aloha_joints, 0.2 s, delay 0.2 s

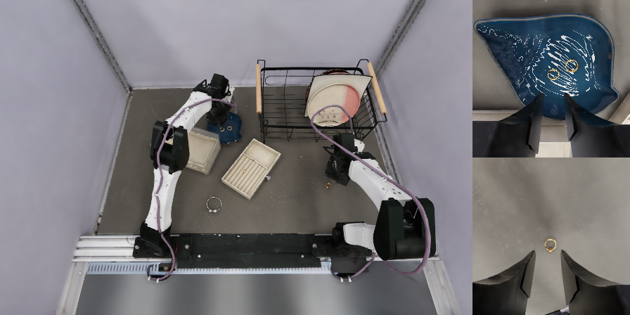R joints 3 71 39 -35 14 32, 239 -314 58, 37 -22 -91, -53 -85 -1, 37. L joints -22 136 122 -53 0 0, 490 115 61, 35 -14 -93, -36 -93 0, 30. Camera -160 18 946, 48 3 -88, 0 -100 -3
[-0.382, 2.382, 2.123, -0.919, -0.008, -0.005, 0.34, 0.046, 1.247, 0.672, -0.604, 0.241, 0.560, 0.42]

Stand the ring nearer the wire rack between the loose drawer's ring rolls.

[-0.381, 2.332, 2.087, -0.931, -0.001, -0.006, 0.34, -0.065, 1.495, 0.875, -0.819, 0.069, 0.541, 0.42]
